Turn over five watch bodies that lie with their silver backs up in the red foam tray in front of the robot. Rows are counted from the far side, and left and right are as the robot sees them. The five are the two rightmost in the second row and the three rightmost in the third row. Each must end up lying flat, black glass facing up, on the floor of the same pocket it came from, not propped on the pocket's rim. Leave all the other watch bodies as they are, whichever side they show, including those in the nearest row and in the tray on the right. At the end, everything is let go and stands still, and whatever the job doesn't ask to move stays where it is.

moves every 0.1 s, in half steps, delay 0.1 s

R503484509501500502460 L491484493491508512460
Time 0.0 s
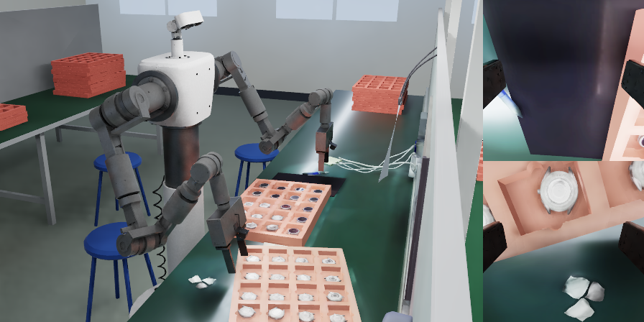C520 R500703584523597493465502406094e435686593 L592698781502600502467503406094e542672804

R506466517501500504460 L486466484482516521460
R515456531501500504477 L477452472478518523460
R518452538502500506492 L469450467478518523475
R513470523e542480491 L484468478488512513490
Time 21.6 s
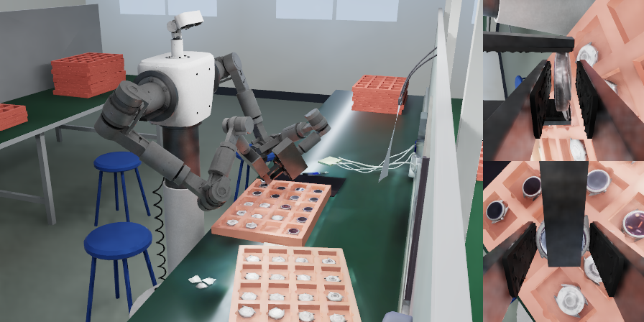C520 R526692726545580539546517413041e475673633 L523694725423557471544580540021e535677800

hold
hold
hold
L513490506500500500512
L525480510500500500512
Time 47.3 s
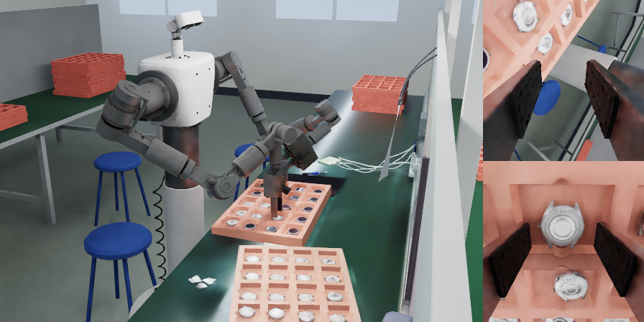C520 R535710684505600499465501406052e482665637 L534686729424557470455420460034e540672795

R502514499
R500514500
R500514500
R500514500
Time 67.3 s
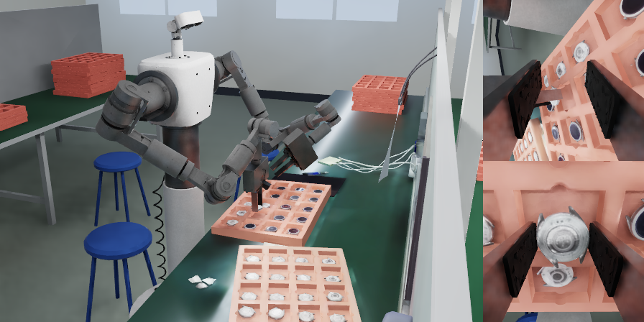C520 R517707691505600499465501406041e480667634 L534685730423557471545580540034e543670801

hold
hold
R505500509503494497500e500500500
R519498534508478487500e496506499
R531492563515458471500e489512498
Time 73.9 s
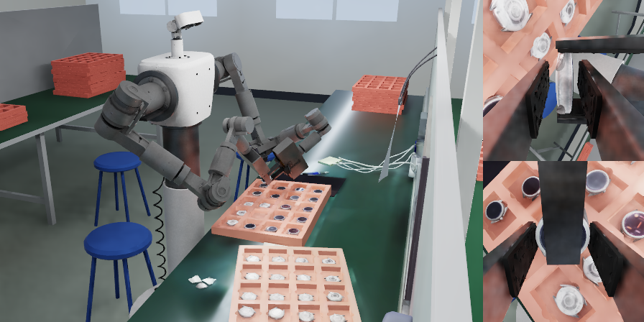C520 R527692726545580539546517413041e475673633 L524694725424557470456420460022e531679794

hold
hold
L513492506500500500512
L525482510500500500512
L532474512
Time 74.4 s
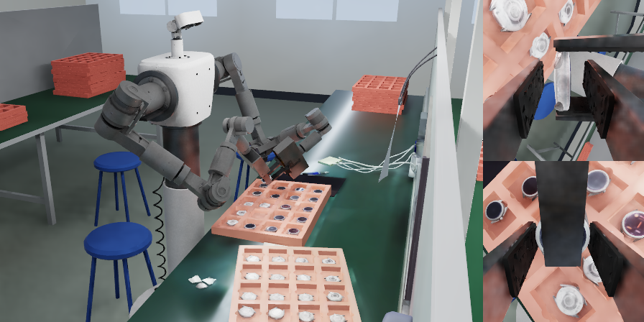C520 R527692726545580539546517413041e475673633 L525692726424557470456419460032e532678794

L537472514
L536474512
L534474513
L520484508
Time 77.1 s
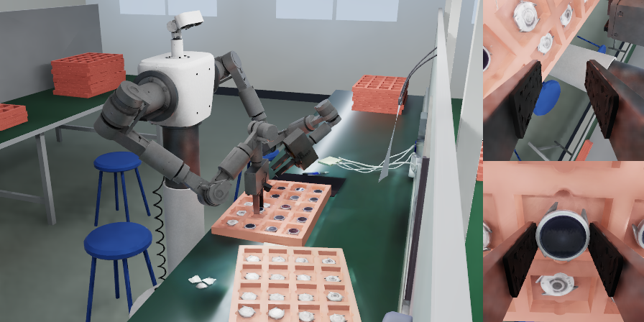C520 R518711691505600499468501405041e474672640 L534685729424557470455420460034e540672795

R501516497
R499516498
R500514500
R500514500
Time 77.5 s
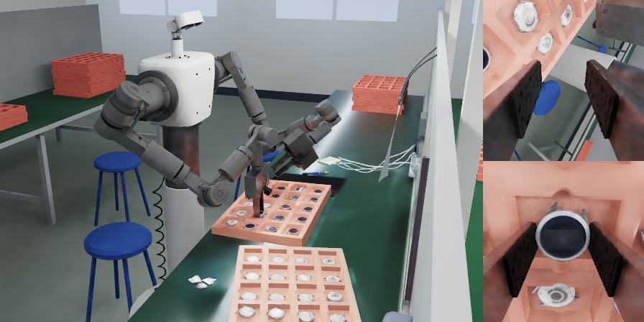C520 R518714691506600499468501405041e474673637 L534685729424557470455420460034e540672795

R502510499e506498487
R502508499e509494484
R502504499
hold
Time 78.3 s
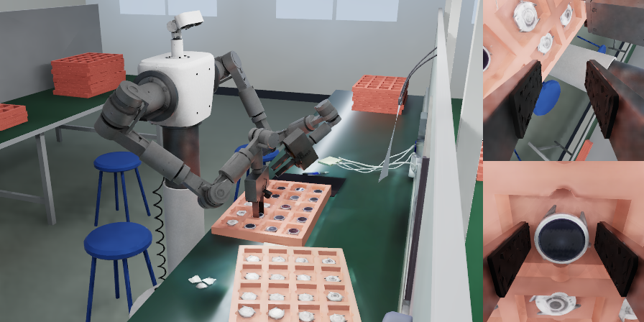C520 R518717691505600499468501405052e475672636 L534685729424557470455420460034e540672795

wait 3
R498488501
R498476501
R499452503
R497432503
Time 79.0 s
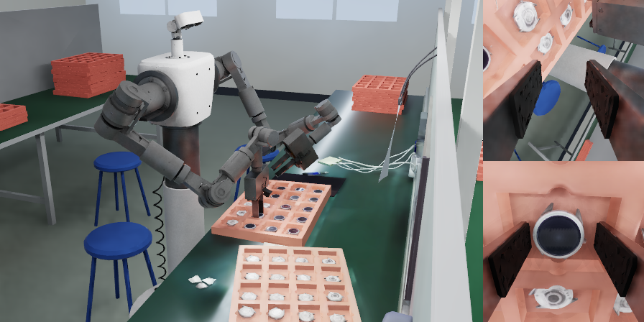C520 R518714690505600499468500405052e476671636 L534685729424557470455420460034e540672795

R499458503e523478500
R500488500e512490493
hold
hold
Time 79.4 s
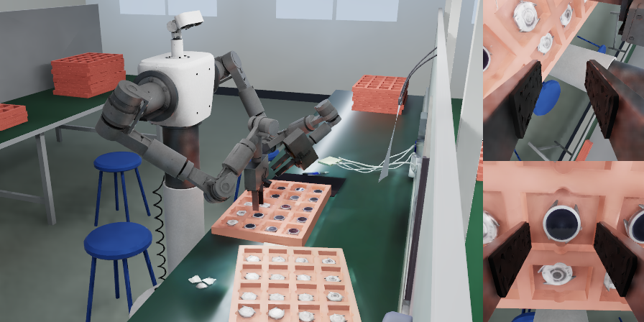C520 R518706691505600499468501405052e480668636 L534685729424557470455420460034e540672795

hold
R499502496501498504500e501500496
R491506486506496511500e500502483
R483508470511494519500e498506465
R477508455519492529500e496508448
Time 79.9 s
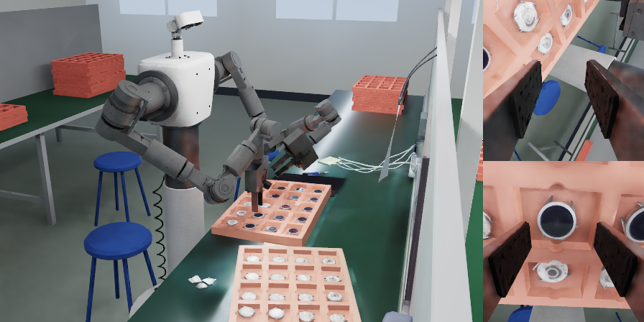C520 R516707689499600502470502405052e479668633 L534685729424557470455420460034e540672795

R472502446525492534500e494508436
R472490440534490535500e490508425
R473474437541490532500e486506420
R479458431548492527500e482504415
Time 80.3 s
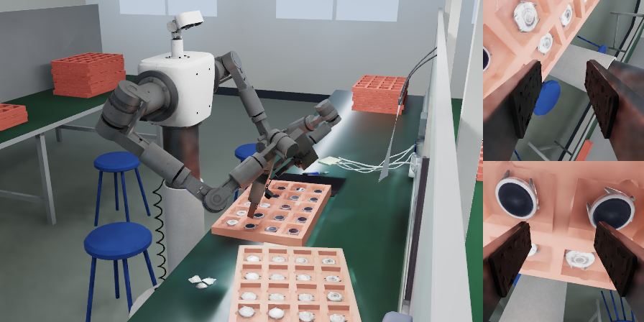C520 R511706678475594522476516404052e478670620 L534685729424557470455420460034e540672795

R486444431552494521500e479502414
R493436428554496514500e476498417
R499430426553498506500e474498422
R501430432547500500500e476496432
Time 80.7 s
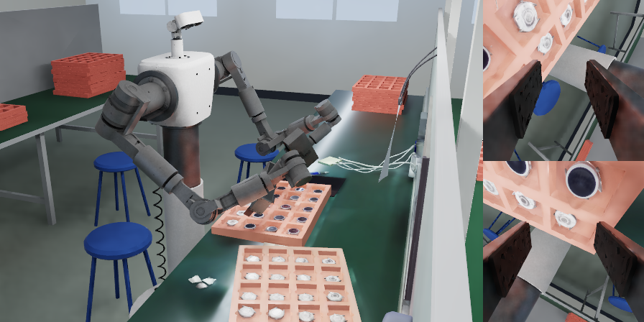C520 R508694663461574554477549416052e474670603 L534685729424557470455420460034e540672795

R501436438539500496500e478494444
R501450451530502495500e483496459
R502472470518502498500e489498474
R502490489506500500500e497498491
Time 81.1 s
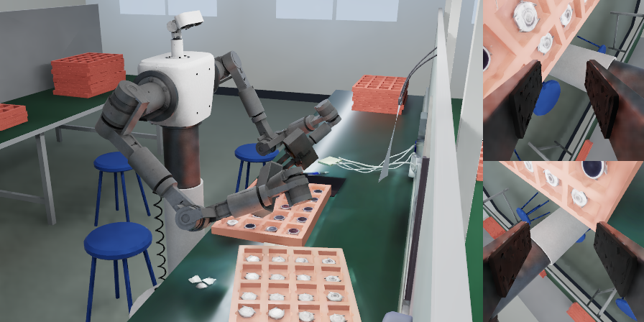C520 R508682652462558572478570432052e470669592 L534685729424557470455420460034e540672795

hold
hold
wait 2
L497504499506500498500e501498496
L491518499515502495500e498500488
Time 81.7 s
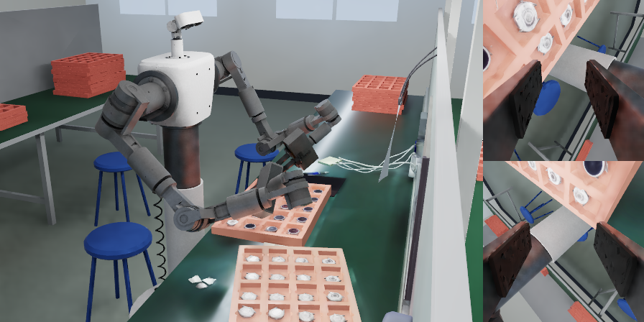C520 R508682651462557573477571433052e469669591 L534686729424558470455420459034e540672794

L482536498528500488500e493502481
L476546498537498480500e489504474
L473552497545496471500e485504465
L478552493547490464500e483504459
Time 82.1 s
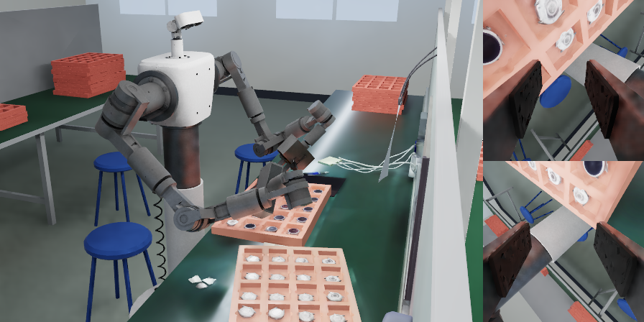C520 R508682651462557573478571433052e469669591 L530694729432571484448438442034e538673790

L481544488542486457500e477504455
L486532484536484453500e477504453
L489520476529480451500e476502451
L490506467520476448500e472502451
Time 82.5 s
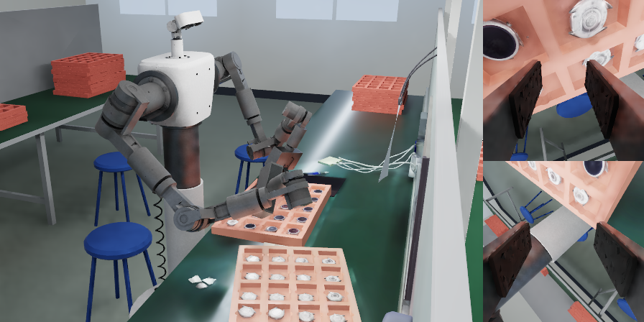C520 R508682651462557573478571433052e469669591 L527702726460591503443477421034e534673781

L491494463508474450500e470502453
L490484461499474456500e472500459
L489476464495476463500e476498462
L488476468492478471500e478498468
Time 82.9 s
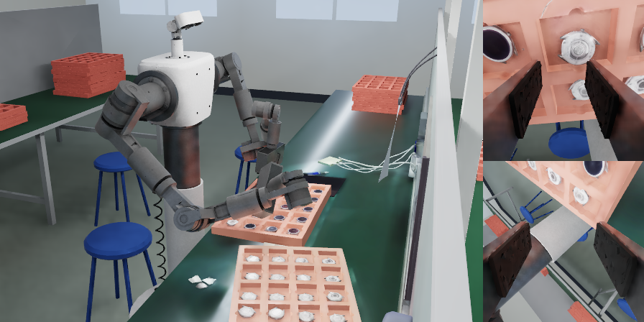C520 R508682651462557573478571433052e469669591 L525700719493600504456500410034e528673772

L489480474491484480500e483498476
L493486486494492489500e491498486
L498494494e496498495
hold
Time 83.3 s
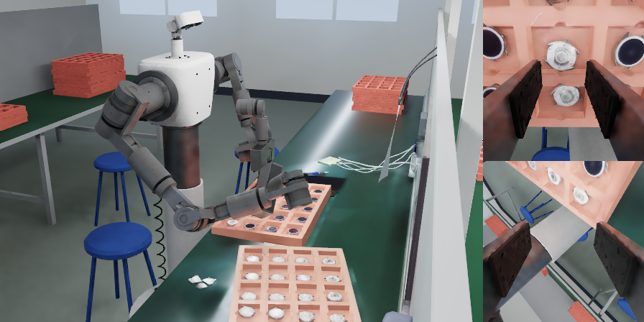C520 R508682651462557573478571433052e469669591 L523696714505600499465500406034e525673767

hold
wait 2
L500508500e490506502
L501526497e467522508
L501546497498500501500e441538513
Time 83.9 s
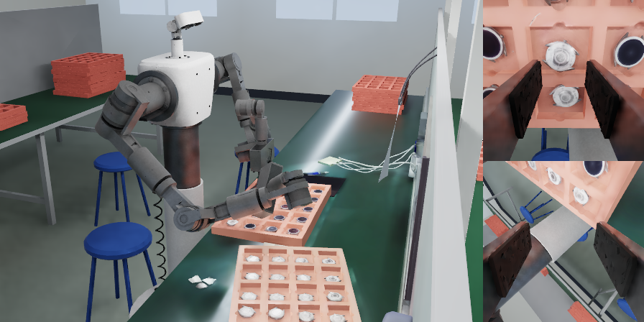C520 R508682651462557573478571433052e469669591 L523697714506600498465500406034e523675767

L501556504e428544518
L500554511e431538516
L497538510503498501500e453524511
L498516505e482508502
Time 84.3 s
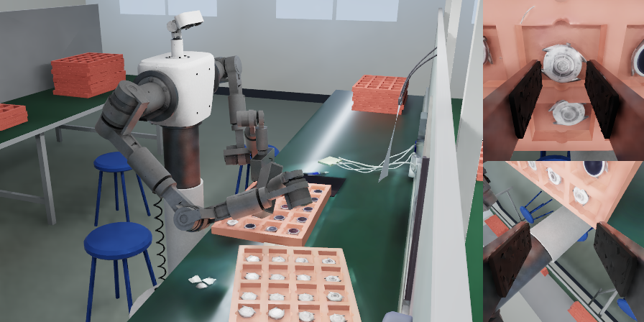C520 R508682651462557573478571433052e469669591 L523708715505600498465500406034e511682770

hold
hold
hold
hold
L502504499500508500517
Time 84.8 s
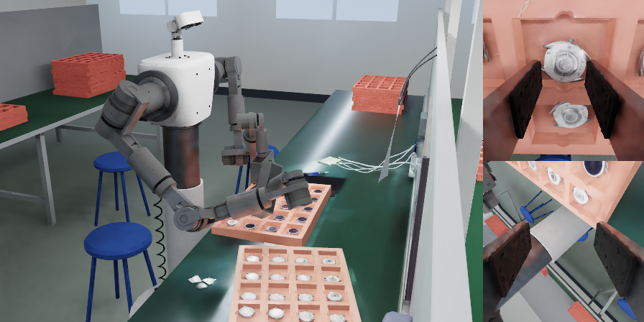C520 R508682651462557573478571433052e469669591 L523709716505600499466501406034e509683771

L503506501500516500517
L503508501502518499505
L503508501502518499500
L503510501500510500500
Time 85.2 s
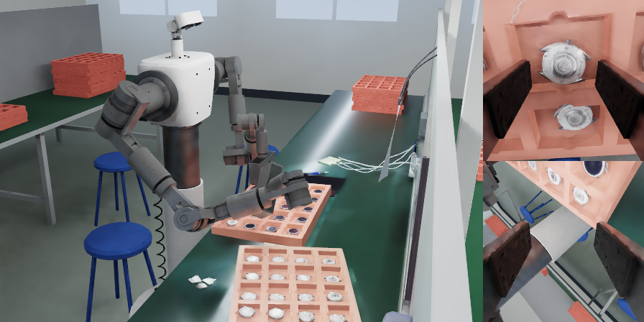C520 R508682651462557573478571433052e469669591 L523710715505600498456501410051e510683772

L502514499
L500514500
L500514500
L500514500
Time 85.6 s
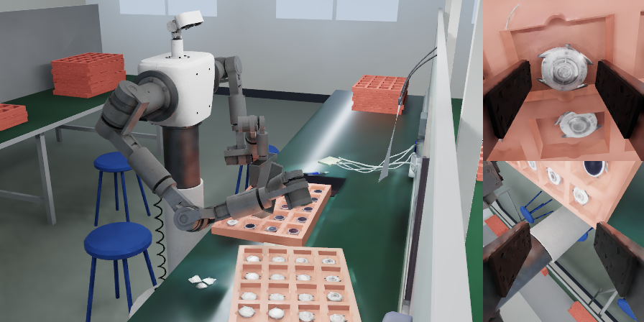C520 R508682651462557573478571433052e469669591 L524713715505600498453500412051e512683774

L500514500
L503512501
L503510501
L500508500e484506497
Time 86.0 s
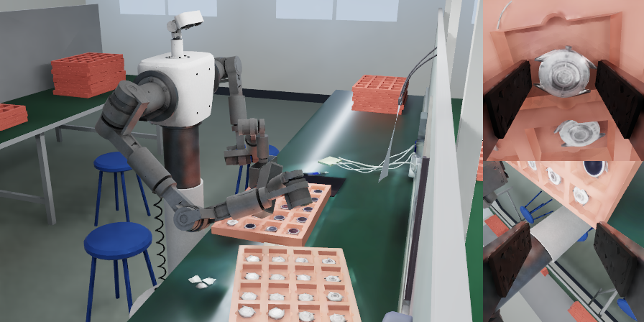C520 R508682651462557573478571433052e469669591 L524715715505600498453500412051e511684776

L500506500e482506496
L497504499500500500484
L500502500500500500484
L500500500500500500494
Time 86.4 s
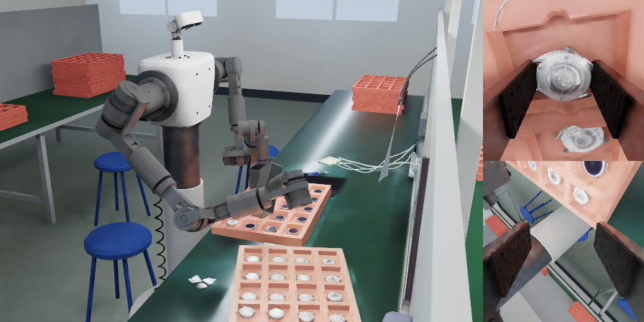C520 R508682651462557573478571433052e469669591 L525717715505600498453501412041e509685776

L500500500500500500494
L500500500500500500494
L498488501500500500504
L498476501
L498452501
L496432499
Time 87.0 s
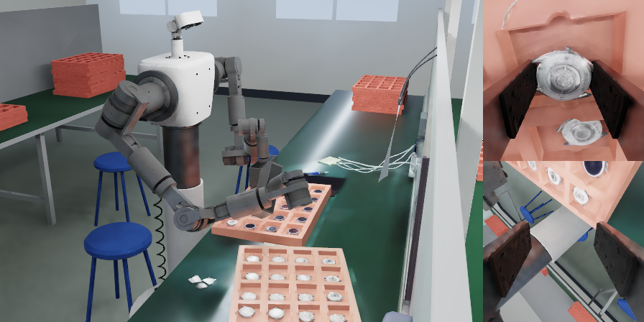C520 R508682651462557573478571433052e469669591 L524713716505600499453501412041e509684774

L496456499
L499490498
hold
hold
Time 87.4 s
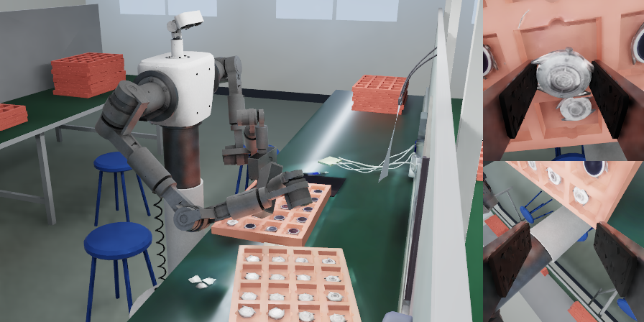C520 R508682651462557573478571433052e469669591 L524706715505600498453500412041e510682769

L499500492498504501500e500500500
L492502467490512502500e500500500
L483502436481524505500e498502501
L472500412470534506500e496502501
L466492393464540507500e497502503
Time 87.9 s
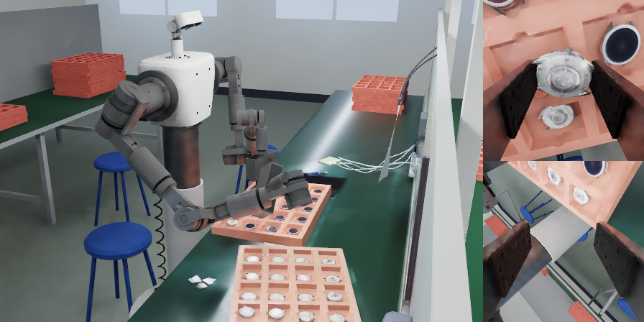C520 R508682651462557573478571433052e469669591 L521706705502599487441490420041e510682769

L459484381459544504500e496502501
L454472378454544502500e495504504
L451460382451542501500e495504504
L454450389453538500500e496502501
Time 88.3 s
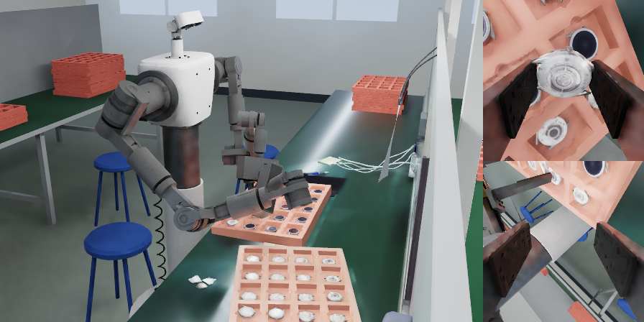C520 R508682651462557573478571433052e469669591 L512701680490590457419467451041e509682769

L459448404457532499500e497502499
L468450422463524497500e496502501
L476460445471516498500e498502501
L485474469484510497500e498500501
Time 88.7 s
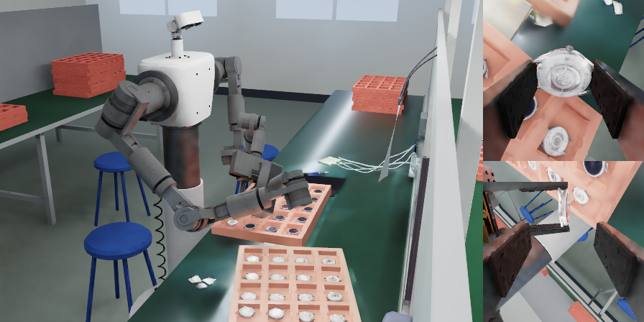C520 R508682651462557573478571433052e469669591 L504690661480574435411459481041e508683770

L494490489495504498500e499500498
hold
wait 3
R488520519e484516510
R467554556e461542529
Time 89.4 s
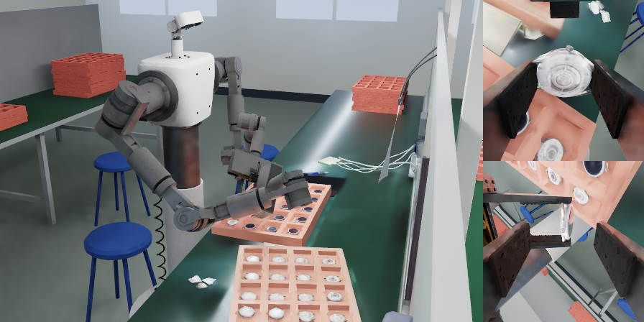C520 R508682652462557573478571433052e468670592 L503689659479571433410459485041e508683770

R462560565e457546533
R480528533e476522517
R496506506
hold
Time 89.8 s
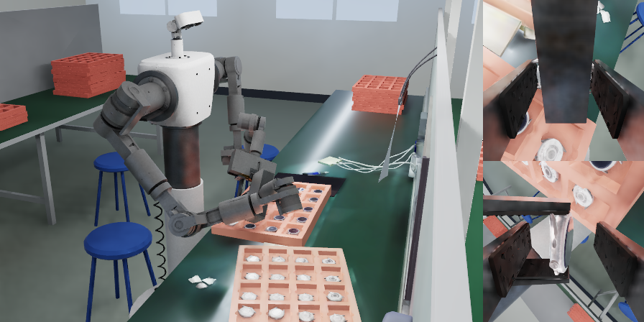C520 R502691661461556573478571433052e463676596 L503689659479571433410459485041e508683770

hold
hold
R500500500500500500460
R500500500500500500460
R500500500500500500475
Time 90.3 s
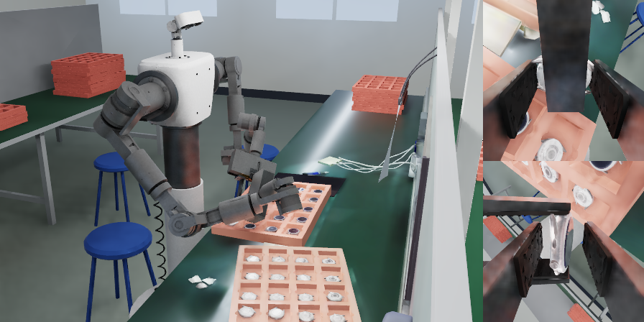C520 R502691661461557573478571433024e463676596 L503689659479571433410459485041e508683770

R500500500499500498491
R500500500500500500494
hold
hold
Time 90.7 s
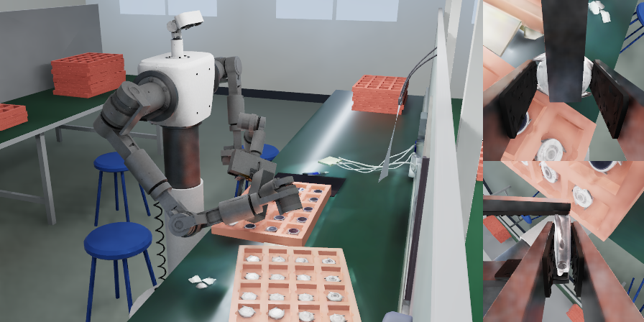C520 R502691661461557573478571433010e463676596 L503689659479571433410459485041e508683770

hold
R500500500500502500504
hold
L500500500500500500519
L500500500501500502519
L500500500501500502507
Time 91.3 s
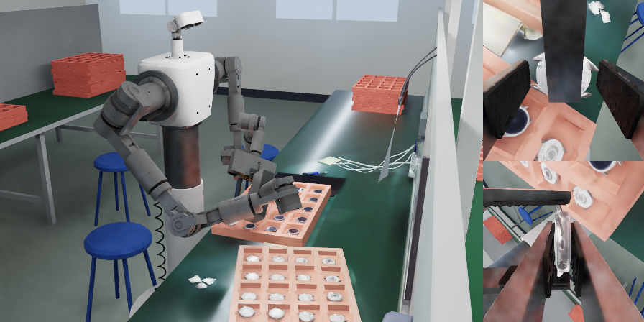C520 R503691661462557573477571433010e463676596 L503689659479571433410459485056e508683770

hold
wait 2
R500500500516474467500
R500500500534448435500
R498502501537442427500
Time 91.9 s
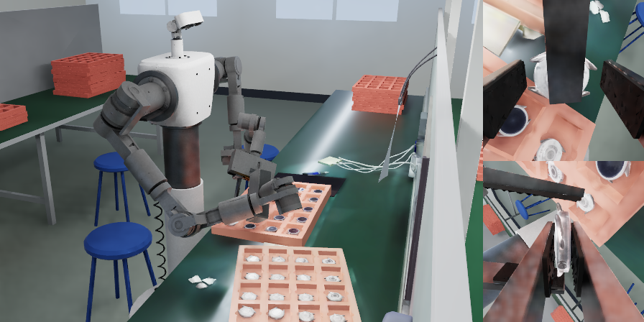C520 R503690661462557573501579439010e462676595 L503689659478571433410459486059e508683770

R500500500536444428500
R499500498536444428500
R499500498537442427500 Le513498508
R500500500537442427500 Le516498509
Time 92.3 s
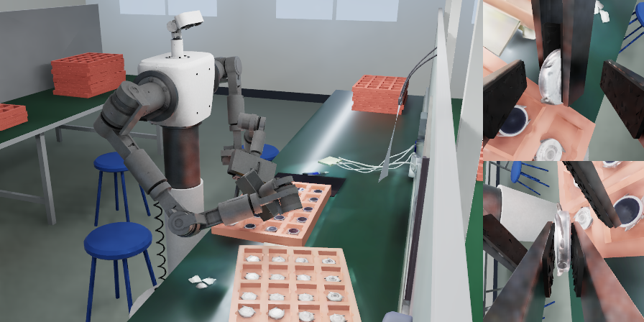C520 R502690661462557573566572478010e462675592 L503689659478571433410458485059e508683770

R502500499536444430500
R500500500536444430500
R500500500537444427500
R499500498537442427500
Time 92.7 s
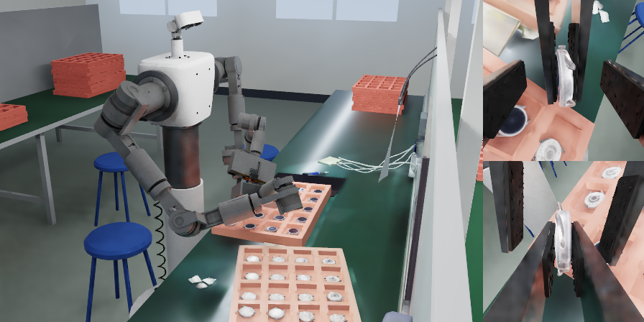C520 R502690662462557573592523531010e462674590 L503689659478571433410458485059e509682770

R499500498536442428500
R502500499537444427500
R500500500538444429500
R500500500537442427500
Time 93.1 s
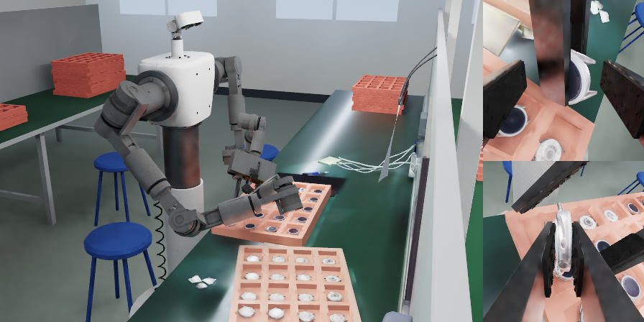C520 R502689661462557573565460565010e462673588 L503689659478571433410458485059e510682770

R500500500537442427500
R500500500520468461500 L500500500500500500475
R499500498502496495500 L500500500500500500475
L500500500500500500492
